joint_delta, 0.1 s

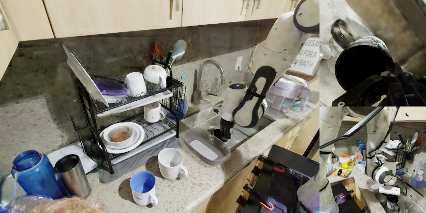R joints -21 24 -2 -148 -20 176 -37, 407 -156 150, 4 -6 -100, -55 83 -7, 5. Camera 219 598 791, 56 -65 -52, -76 -65 -1

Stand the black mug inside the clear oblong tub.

R464411556471530433482495
